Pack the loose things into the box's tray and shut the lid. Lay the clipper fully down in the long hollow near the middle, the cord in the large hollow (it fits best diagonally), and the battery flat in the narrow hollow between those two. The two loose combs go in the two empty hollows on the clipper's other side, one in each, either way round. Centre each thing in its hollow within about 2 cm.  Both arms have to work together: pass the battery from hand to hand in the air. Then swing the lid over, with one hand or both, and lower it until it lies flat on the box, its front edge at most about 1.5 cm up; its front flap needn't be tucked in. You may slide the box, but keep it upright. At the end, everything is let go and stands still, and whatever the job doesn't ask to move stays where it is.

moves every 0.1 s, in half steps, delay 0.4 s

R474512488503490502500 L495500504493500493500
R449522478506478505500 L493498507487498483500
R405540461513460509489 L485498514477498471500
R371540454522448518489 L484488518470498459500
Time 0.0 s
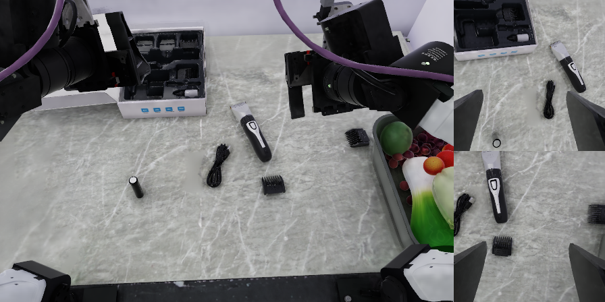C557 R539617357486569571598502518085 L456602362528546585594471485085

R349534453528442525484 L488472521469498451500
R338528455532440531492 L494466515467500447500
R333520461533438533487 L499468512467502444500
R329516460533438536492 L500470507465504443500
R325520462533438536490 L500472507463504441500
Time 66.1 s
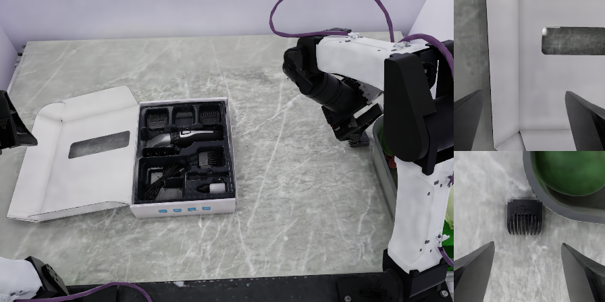C557 R572657374573567511514500401069 L394644352518576562595471508083

hold
hold
hold
R513528507
R527554510
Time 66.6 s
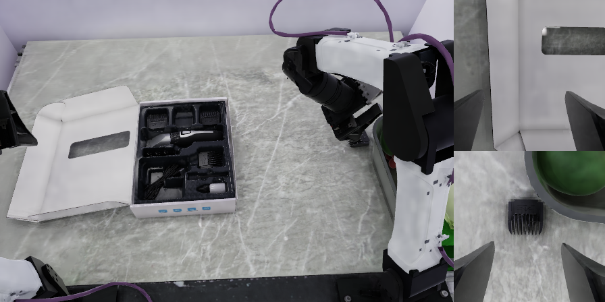C557 R572657374573567511514500401069 L394644352518576562595471508083

R533570512
R541574508
R535558510
R526544509
R520532507
R518528503
R517524500
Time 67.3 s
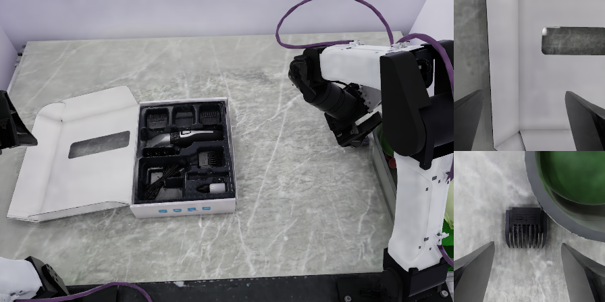C557 R576666376573568510514499401069 L394644352518576562595471508083

R517522497
R514516495
R512512494
R511512491
R511512491
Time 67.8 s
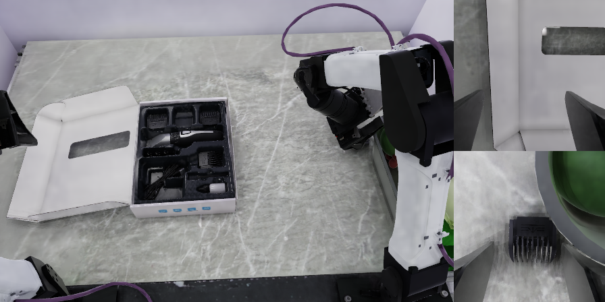C557 R578670377572568512514501401069 L394644352518576562595471508083

R510512490
R510512490
R506512492498500503460
R501512491496500505460
R499512492495500506460
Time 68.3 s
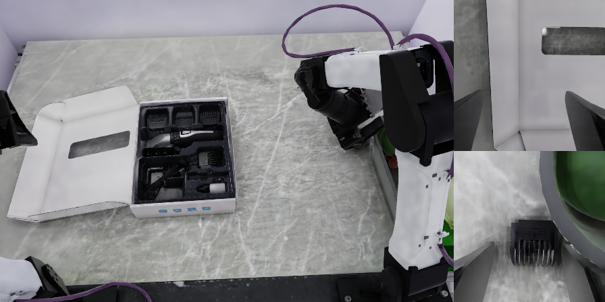C557 R579671378573567512515501401069 L394644352518576562595471508083

R491512491497502508460
R493512490497502508460
R493512490496502509460
R493512490496502509490
R493512490496502509490
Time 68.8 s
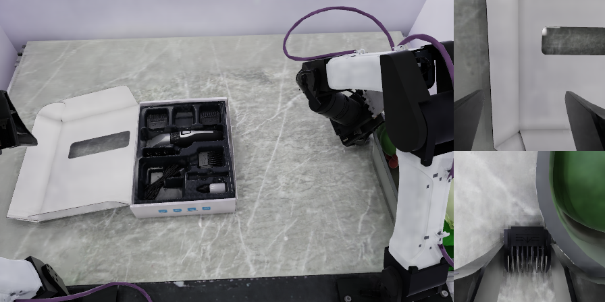C557 R581670378575565513516501401046 L394644352518576562595471508083

R493512490496502509490
R493512490496502509490
R476486492496502509490
R459462492494502508490
R425414498497492508490
R396366504498482506490
R360350505499454502490
R344348501499434502490
R331380494497418500490
R321406502498410499490
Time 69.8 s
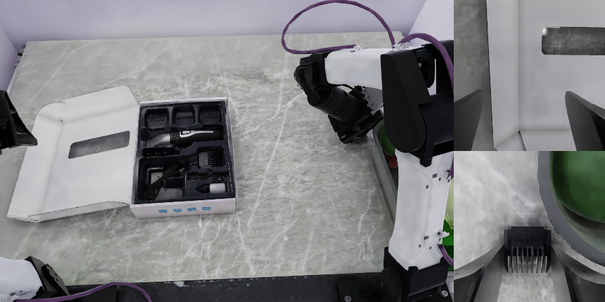C557 R577666378573567513517500401046 L394644352518576562595471508083

R311436512500406500490
R299456522503404502490
R290462531506402505490
R282466535507400507490
R275472538507400507490
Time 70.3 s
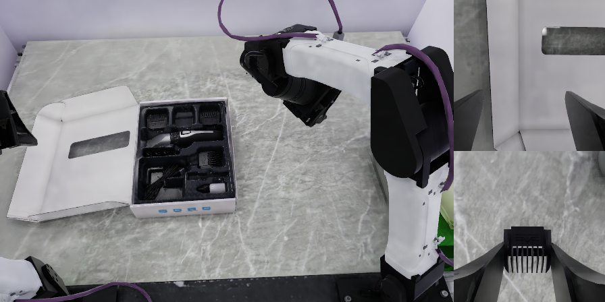C557 R546650379562568540556497417046 L394644352518576562595471508083

R269478536507398507490
R283478531506406509490
R295470527507412510490
R329462522509434511490
R356460519509452511490
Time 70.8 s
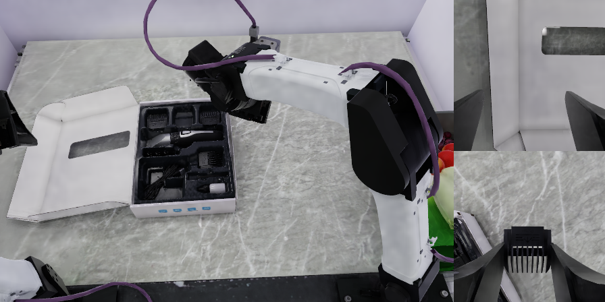C557 R512649380530570565592495462046 L394644352518576562595471508083

R390460509509470511490
R413462504506482512490
R442464498506488512490
R456462496505492511490
R467464494504494508490
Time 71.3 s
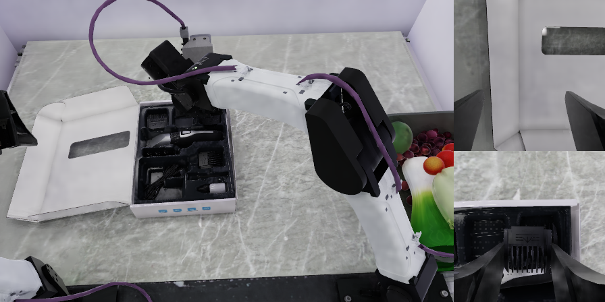C557 R484652384502571571600495502046 L394644352518576562595471508083

R467464494506494509490
R467464494506494509490
R467466494506494509490
R469468495506494509490
R477472498504496508490
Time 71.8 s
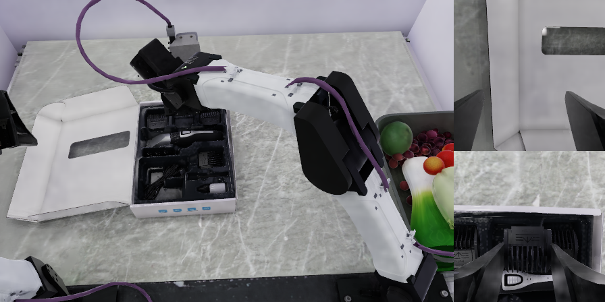C557 R479651385498570571600496506046 L394644352518576562595471508083

R490486500
R498492503
R500494503
R500494503
R500494503
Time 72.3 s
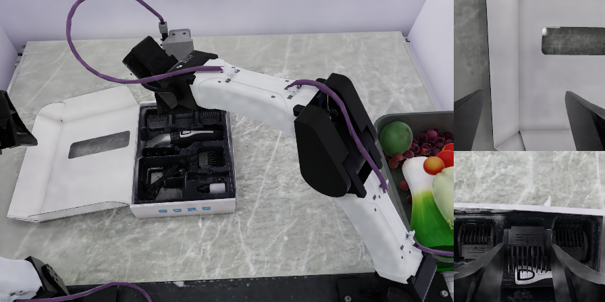C557 R475648384494569572600499509046 L394644352518576562595471508083

R500494503
R499494502
R499494502
R497494500
R499494502
R500494500
R500496500
R500496500
R500496500
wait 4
R500522500 L499542487
R497546500 L497584473500498500500
R498558499 L498616469
R501564498 L499622470
R499550502 L494590495506502505500
R499542502 L491570509510504507500
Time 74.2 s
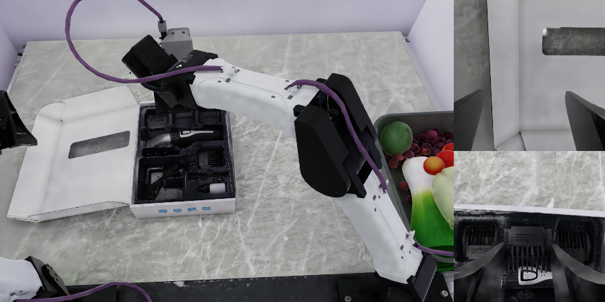C557 R474648384493568573600501509046 L394646352517576562595471509083

R500536500 L493540513510504507500
R504536498 L496520512509504504500
R508538496496500495490 L500508507506504502500
R508538496495500494490 L503506502
R506536495495500494514 L507508497
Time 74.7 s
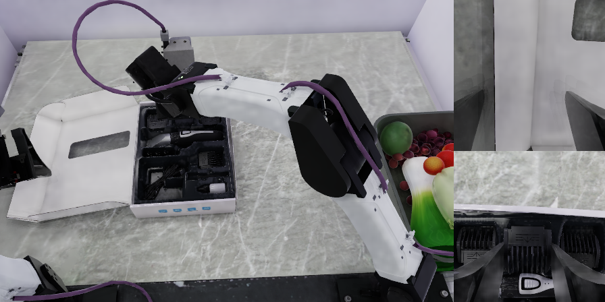C557 R474653385492567574600502509046 L394665346517578560595470512083

R506532495495500494510 L507508497
R505530494495500494510 L507506497
R505530496495500494500 L508508496
R505530496496500495500 L508506496
R505526496496500495500 L504502498
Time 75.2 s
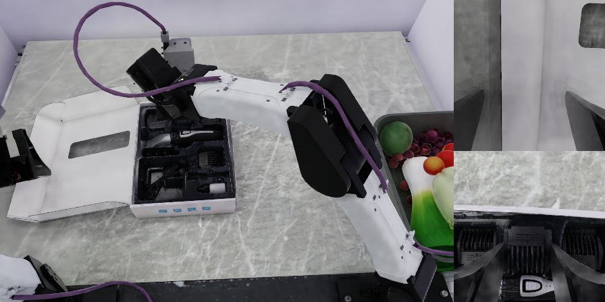C557 R474654385492567574600503509051 L393666348516577562596472510083

R505518496 L507500500500500500460
L509498501500498500460
R500464500 L514500501500498500460
R500430500 L518496503500498500460
R507410490 L518494503502498501460
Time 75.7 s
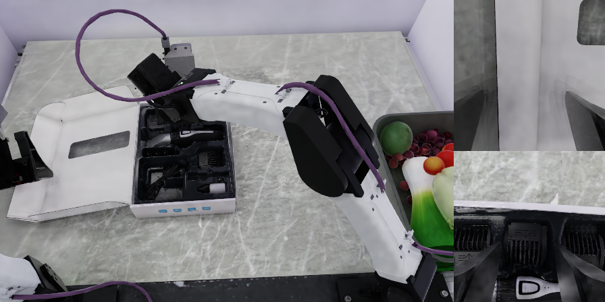C557 R475657384493568573600500509055 L394667347517577562595471509078

R513400482 L519490504502498501475
R500500500 L500500500500500500500
R500500500 L500500500500500500500
R494496505
R495494504
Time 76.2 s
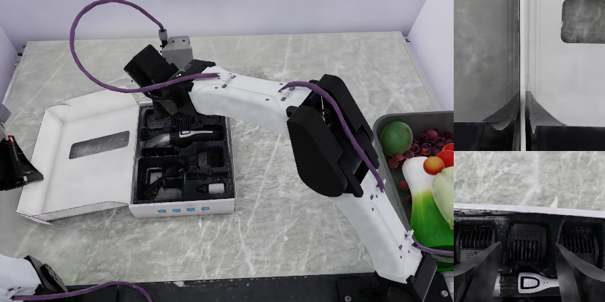C557 R474653384493569572600500509055 L397667348522575563594466507003

R495492504
R496492502
R518470496 L497488500497498500499
R541450488503498502500 L492474501
R588416477505494504506 L487444501495498504499
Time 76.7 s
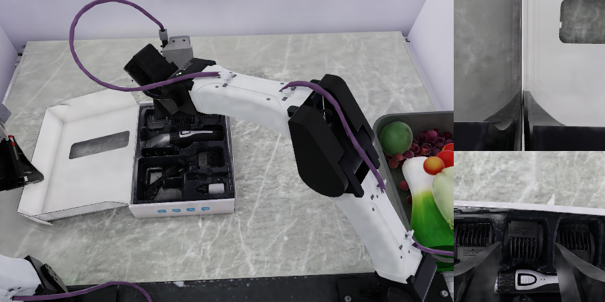C557 R475653384494569572600499509055 L397667348522574563594466508002

R618366474510492510506 L483414500495498506499
R647342485518492516509 L486376499496496509499
R657346498522492518506 L492352494496496512499
R663384497519490514508 L506340492495494514499
R663416492514488508505 L517336493496494516499
R660430490513484507508 L536342494494494518499
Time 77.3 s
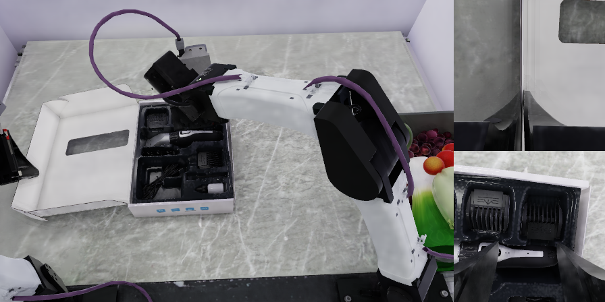C557 R489651377496573569599495512061 L396661349522575563594467507002

R660428487513482507506 L552346493494492518499
R658422486514482508508 L567360492494492518499
R658422483515480506505 L577372489496490516499
R639434482514478505507 L580394489495488514499
R624448479509476501500 L578412487495488511499
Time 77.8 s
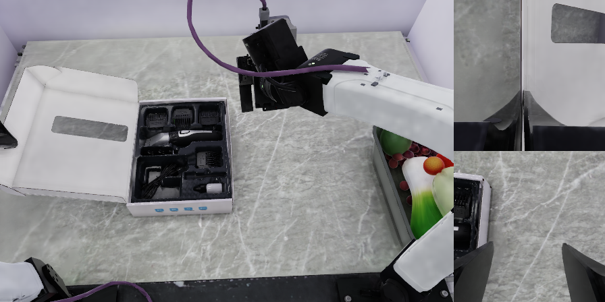C557 R524634375491568573599500512073 L399634350517576562596473506002

R589464476506476499500 L565436485496486509499
R565476475501476498500 L555454485495486506499
R535484476501478498500 L536472484496486502499
R520486480500480500500 L527482483497486500499
R506486485502486501500 L517488483497486498524
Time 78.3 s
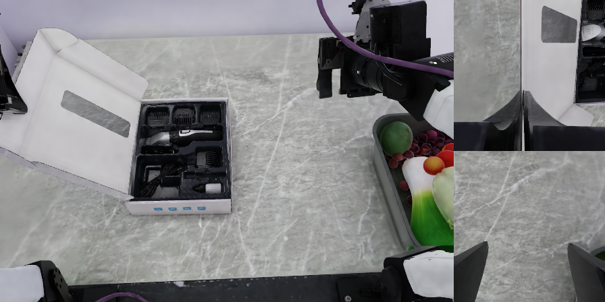C557 R557622374488561578599503513083 L414613352511578562599484504002

R499486487503488502500 L512490484497488498524
R495482489504492501500 L508492486497490498521
R496482492504494501500 L499488492500490500500
R499482492504496501500 L498486496502492501500
R499482492504496501500 L497486498503492502500
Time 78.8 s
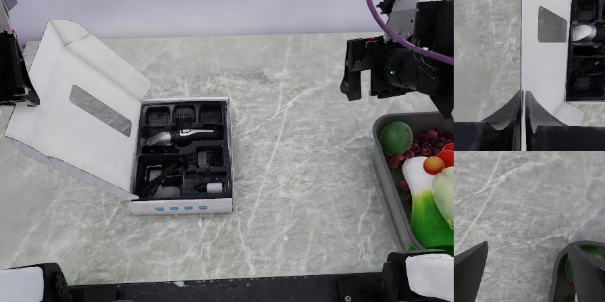C557 R565621372482563576598503520083 L420609352507579561599487505013

R499482494504496501500 L497484498503494502500
R500486497 L493440500514494498500
R500492500 L488396499521494491500
R500496503 L481370499530492479500
R500494503 L481374496532494466500
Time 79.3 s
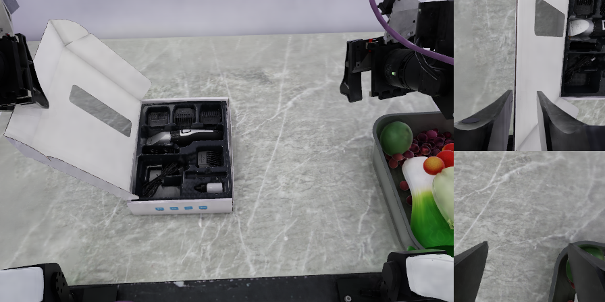C557 R565620371480562576597503523083 L421610350507580559599485508025

R502494504 L471430492519498440500
R500494503 L469470492509506420500
R500494503 L443534493506512403492
R500496503 L429572496510518394492
L454626496516522396476
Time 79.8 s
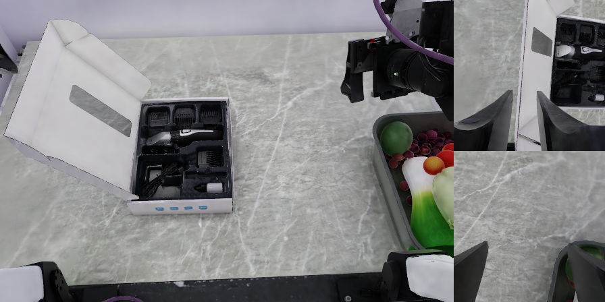C557 R565619370479562576597503524083 L416589350507567574596477512025

L481660499521524399482
L538674505524524419490
L567666514532518439500
L599628520533512467500
L620592525532506486500
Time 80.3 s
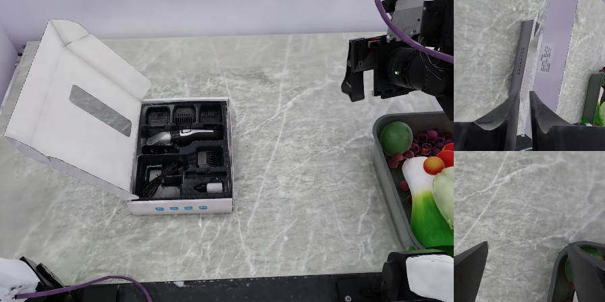C557 R565619370479561576597503524083 L397603347536557574567429521005

L635490531531504508500
L635408536530500519500
L625372536522496528500
L621386531509490529500
L628430528495486531500
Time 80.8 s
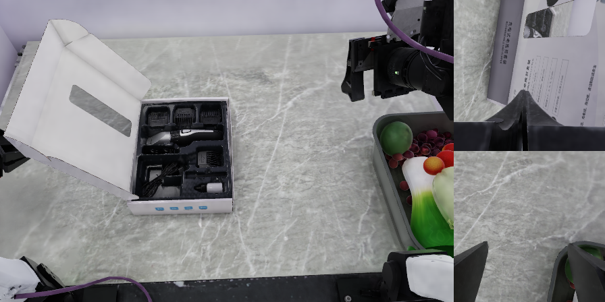C557 R565619370479561576597503524083 L415638346559539570540410517000

L633456534492482539500
L637498535492478549500
L631526538495472555500
L613564542497468559500
L599588547500466562500
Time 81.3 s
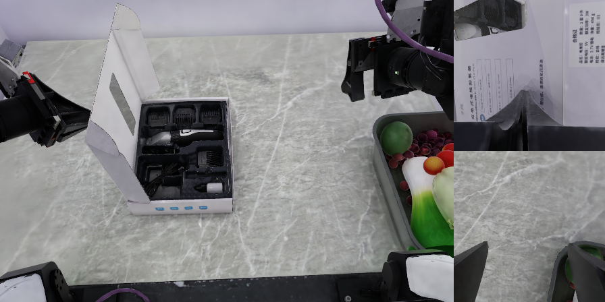C557 R565619370479561576597503524083 L446617349558542570559419499000

L576610548502468558500
L565616547509472553500
L546602546516476536500
L539598545518480526500
L524592539518484513500
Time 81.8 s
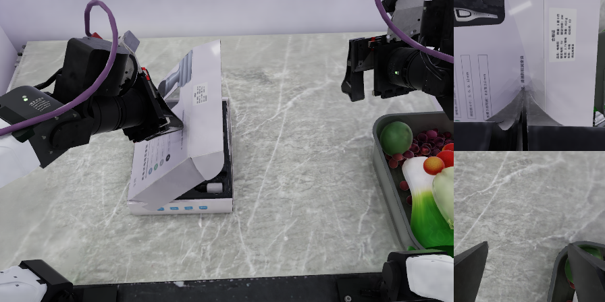C557 R565619370479561576597503524083 L480626349541564565583445502000

L509600529514488508500
L494604518509492504500
L491596516509494501500
L495558514510496500500
L493532510507496500500
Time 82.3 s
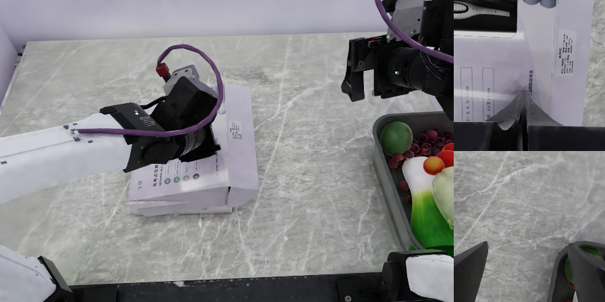C557 R565619370479561576597503524083 L491647353521570568593465507000

L484532501501496506500
L479534495499498509500
L477534494497498510500
L479534492497498510500
L477502491497498510500
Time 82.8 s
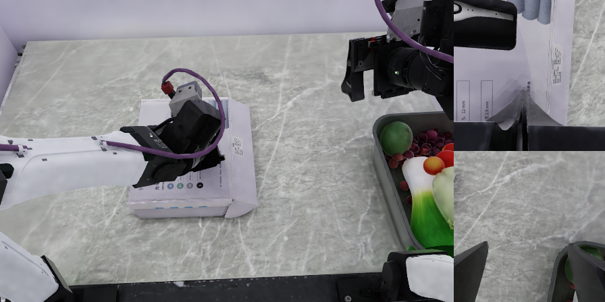C557 R565619370479561576597503524083 L493656356521566572592462507000

L474468491497498510500
L445424467497510528531
L417380445500524544531
L399370432505534551540
L386388422507538555534
L391440426503534554540
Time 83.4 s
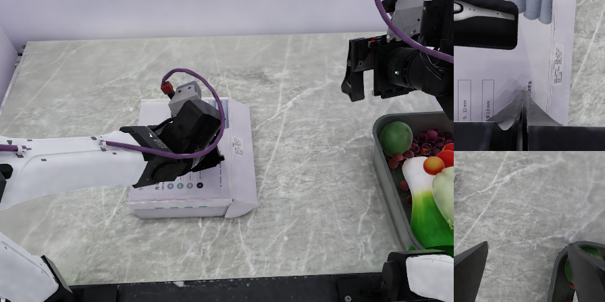C557 R565619370479561576597503524083 L491656355520567571593463508002

L400474433497528552531
L428490453497520542520
L447490467497516532510
L466490483499510522500
L477488494502506514500
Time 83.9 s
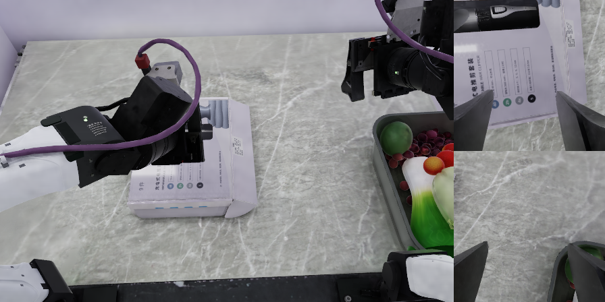C557 R565619370479561576597503524083 L477634344518568571598483491069

L487484501504504508500
L492480504506502505500
L495480504506502502500
L496480505506502502500
L496480505507502500500
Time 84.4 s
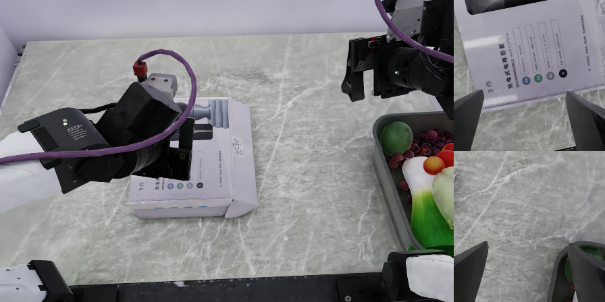C557 R565619370479561576597503524083 L470635338513573567599497484084

L498486503
L499494502
hold
hold
hold
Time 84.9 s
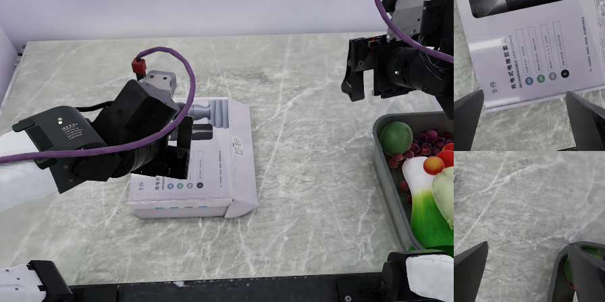C557 R565619370479561576597503524083 L470633339513572568599499483084

hold
hold
hold
hold
hold
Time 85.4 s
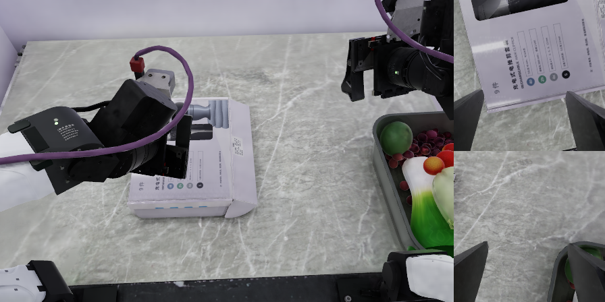C557 R565619370479561576597503524083 L469632339513571569598499483084

hold
hold
hold
hold
hold
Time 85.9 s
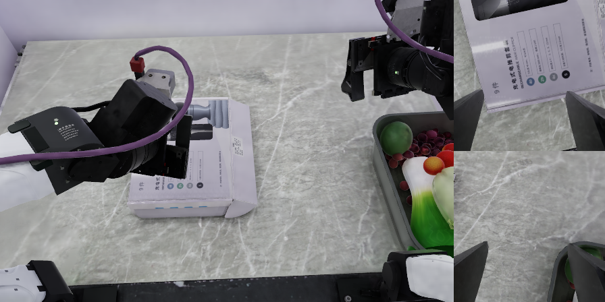C557 R565619370479561576597503524083 L469632339513571569598499483084

hold
hold
hold
hold
hold
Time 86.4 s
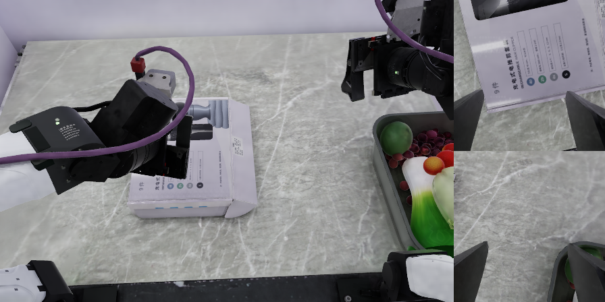C557 R565619370479561576597503524083 L469632339512571569598500483084

done
